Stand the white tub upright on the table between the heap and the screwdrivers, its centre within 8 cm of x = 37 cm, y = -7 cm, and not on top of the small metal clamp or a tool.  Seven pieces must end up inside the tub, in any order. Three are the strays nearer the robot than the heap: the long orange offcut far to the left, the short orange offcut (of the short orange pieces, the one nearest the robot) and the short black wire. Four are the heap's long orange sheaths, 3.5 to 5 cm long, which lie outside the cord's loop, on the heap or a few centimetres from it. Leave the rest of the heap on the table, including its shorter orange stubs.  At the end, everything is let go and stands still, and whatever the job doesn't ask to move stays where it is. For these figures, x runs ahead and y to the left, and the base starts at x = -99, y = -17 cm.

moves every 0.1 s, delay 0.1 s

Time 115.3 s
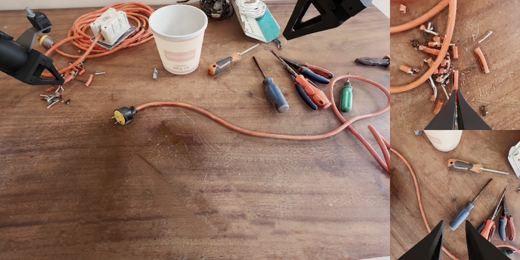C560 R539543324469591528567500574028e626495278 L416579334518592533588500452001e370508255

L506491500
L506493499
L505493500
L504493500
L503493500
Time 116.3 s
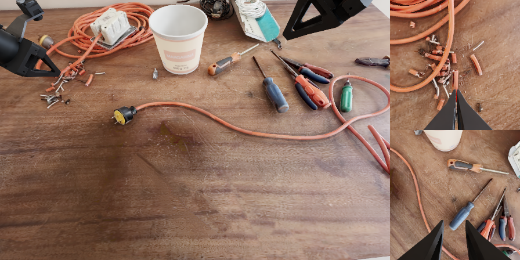C560 R539543324469591528567500574028e626495278 L417575334520591536587500451001e369507254

hold
L511493505499498501499
L523487509498498501499
L537482512499501501499
L540482512499501501499
L537483511498501501499
L535484511498500501499
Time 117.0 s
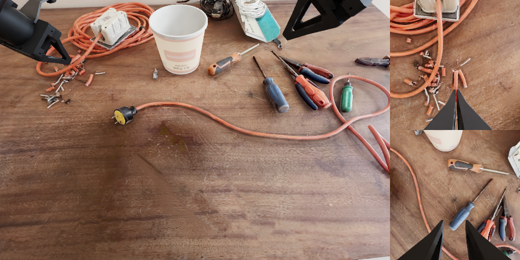C560 R539543324469591528567500574028e626495278 L427568339516592534590500456001e373505262

L535483512
L536483511499501501499
L534483511498499501499e518498529
L536483512498500501499e520498530
L535485513499499500499
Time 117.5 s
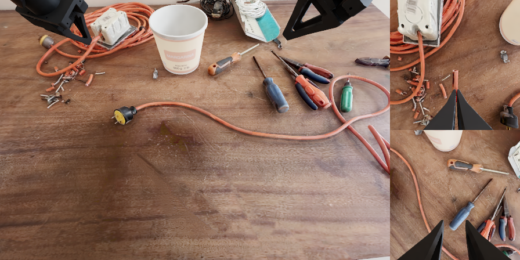C560 R539543324469591528567500574028e626495278 L443558344514594533591500459002e381502275

L532490512497498501499
L530488514498498501499
L530483518499497501499
L531486517498497501499
L532488518498497501499
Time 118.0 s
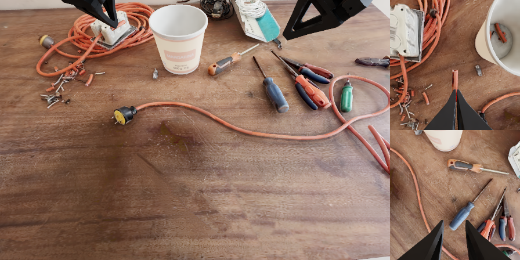C560 R539543324469591528567500574028e626495278 L459552348512595529592500462001e392498288

L533492517498497501499
L533493518499497501499
L533495517498497501499e537487522
L533496518498496501499e538486520
L530499520499495503499
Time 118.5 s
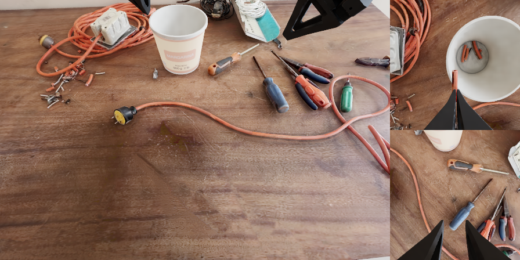C560 R539543324469591528567500574028e626495278 L476548354510596526594499465001e408494299

L530507518497496502499
L528516516497496502499
L524523515497495501499
L517537510496497501499
L510545506496498502499e519520513
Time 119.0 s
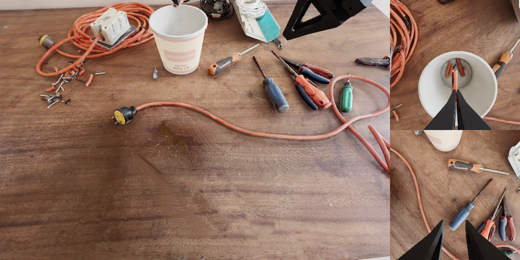C560 R539543324469591528567500574028e626495278 L491549361508596526595500469001e424493307

L501545504497498502499e511520509
L498538502498498502499
L497533501498498502499
L497529501498498502499
L497525501
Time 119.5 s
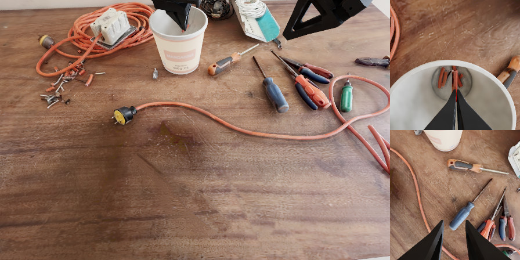C560 R539543324469591528567500574028e626495278 L493564361508597524595499470001e427500310

L498523501
L497520501
L497518502
L498518502
L498519502
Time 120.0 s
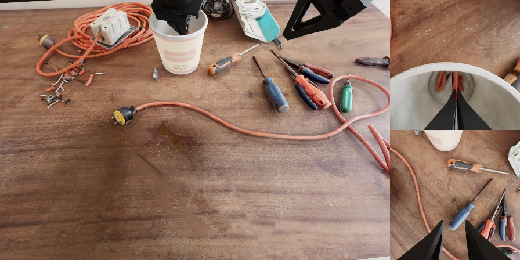C560 R539543324469591528567500574028e626495278 L493568361509597524596499471001e427503311

L498520501
L497518501
L497515501499499502517
L498513501499500502517
L497511502499500502513
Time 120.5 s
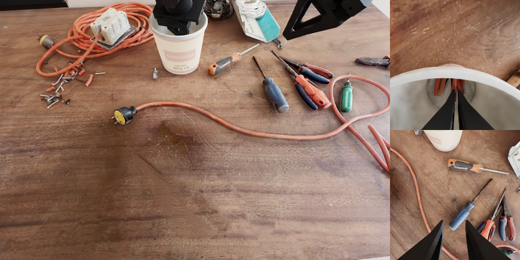C560 R539543324469591528567500574028e626495278 L493571361509597523596499471009e428505311

L497511502
L496511502
L496511501
L498509500
L500504500
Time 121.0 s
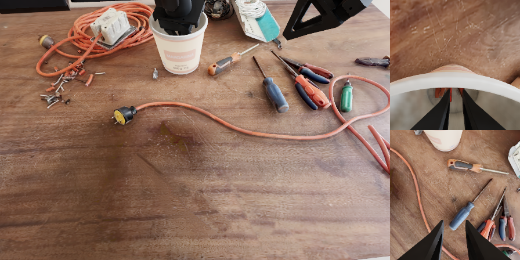C560 R539543324469591528567500574028e626495278 L493573362507597523596500471016e428506312

hold
hold
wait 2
L500487500
L500474500
L501464502
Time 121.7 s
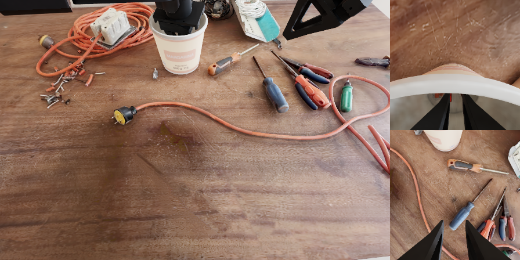C560 R539543324469591528567500574028e626495278 L492573361506598521596500471016e428505312

L502456504
L503460502508505501500
L503462501513510502500
L502464497516513504500
L497467495516513505500
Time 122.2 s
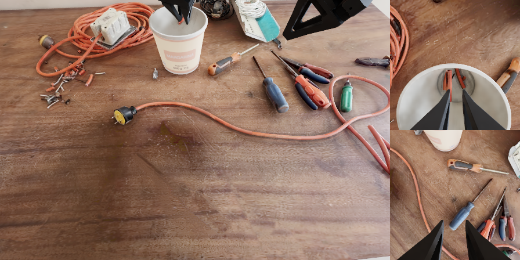C560 R539543324469591528567500574028e626495278 L493558363505594532593507464016e428496309

L496471493514513505500
L496472492514513505500e483486489
L495474491515513505500e481489488
L495477488514513504500
R500498500 L495476489515514504500
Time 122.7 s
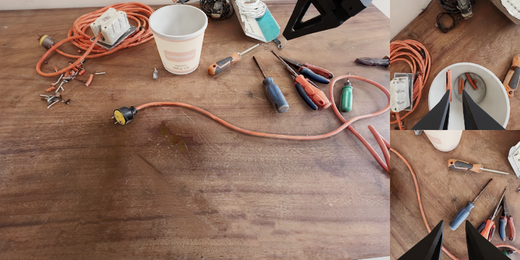C560 R539543324469591528567500574028e626495278 L491546363506583555583527450016e421490305

R500497499499500500500 L494478488515513505500
R500493500498498501500 L492484487514512505500
R500490501498497501500 L494487486513513505500
R496484509498498502500 L493491487514513505500
R490481512497497503500 L493494487514513505500
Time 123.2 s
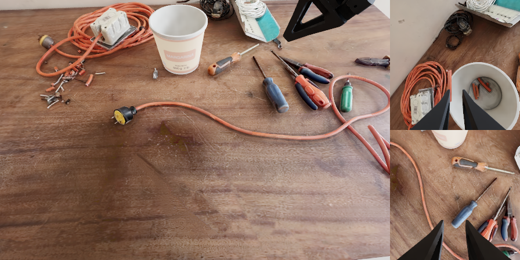C560 R539542322467592523564503577028e625494279 L489539361514566574568548444016e414486300

R485479517497497503500 L493499486513513505500
R483479519496496503500e483486514 L494497487513512505500e481504490
R480478521496495503500e480485516 L494497488513512505500e481506490
R481479524496496502500 L495499490513512503500
R479485523494496503500 L495507490511511505500
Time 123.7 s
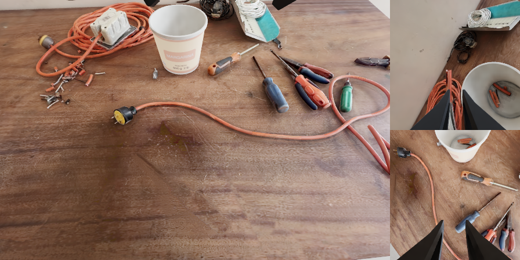C560 R530533328461591512555512583028e618490284 L487535359527544586550569448016e406487296

R477485524494496503500 L496507490511511505500
R476485525493496504500 L499504492511512504500e483515493
R474487526493495504500 L497505493511512504500e481519493
R474492527493496504500e468498523 L496503496511510503500
R473494527493496504500e466499522 L497496498513510503500
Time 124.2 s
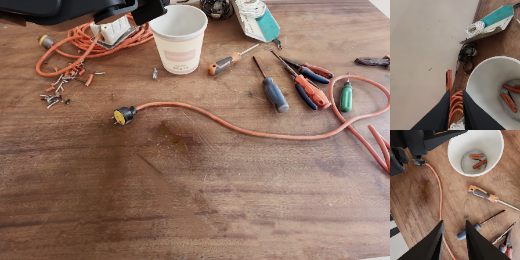C560 R519526336457590496543524587028e605488295 L487537356544526586532585458016e400493293

R475498527494496502500 L497499499513510504500e485516493
R476503527494497502500 L491502503513508504500e483521492
R476504525494498503500 L490500505513508502500
R476502524494498503500 L493494504514509503500
R477500522495499503500 L494496504508504502500
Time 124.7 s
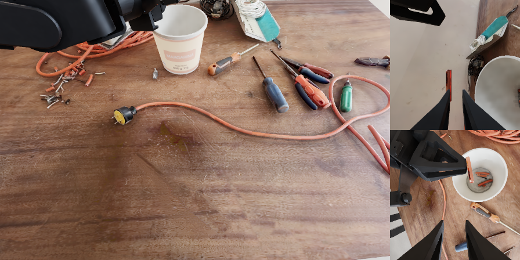C560 R506526346455588483533534588028e589489305 L489536355562508578517596477016e395499291

R479499520497500503500 L491503505e491511495
R487499515498500502500 L494501502e492511495
R490499512 L494494502500498497500
R490499511498501501500 L496490502
R489500509 L496491502
